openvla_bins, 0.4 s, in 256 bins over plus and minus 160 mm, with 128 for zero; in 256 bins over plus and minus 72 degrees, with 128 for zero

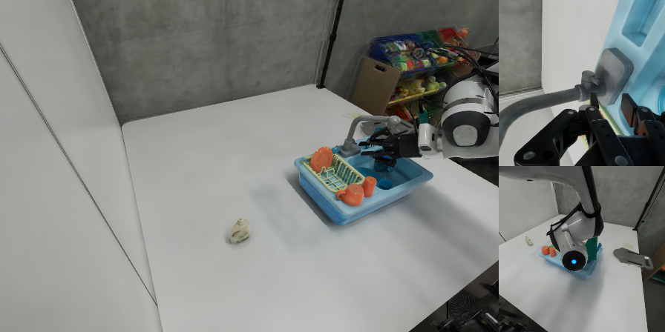R 393 -60 837, -70 1 71, 35 87 33, 34. Camera 640, 2 -75 -66

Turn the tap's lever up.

128 128 127 128 128 128 99
